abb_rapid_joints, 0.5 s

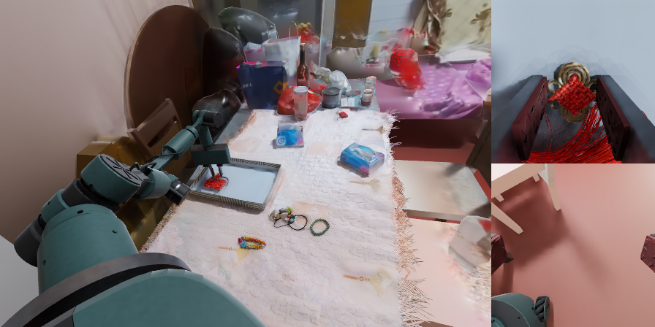R joints 68 -84 70 132 -19 -61 -157, 353 -413 39, 64 1 -77, -1 -100 -3, 86. L joints -124 -49 84 -62 -35 93 -19, 502 792 19, 1 0 -100, 67 -74 1, 29. Base. Head 52 42. Camera 189 40 668, 42 67 -62, 76 -62 -16
T_ROB_R: MoveAbsJ [68.2,-83.9,69.6,131.9,-19.5,-61.1,-156.8], vmax, fine, tool0;
T_ROB_R: g_MoveTo 86.0;
T_ROB_L: MoveAbsJ [-124.2,-48.6,83.8,-61.9,-34.5,93.3,-19.3], vmax, fine, tool0;
T_ROB_L: g_MoveTo 28.7;
Set_base [0.0,0.0,0.0];
Set_head [52.1,42.4];

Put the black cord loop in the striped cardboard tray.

T_ROB_L: MoveAbsJ [-125.5,-46.9,82.7,-67.3,-35.6,100.3,-21.1], vmax, fine, tool0;
T_ROB_L: g_MoveTo 33.4;
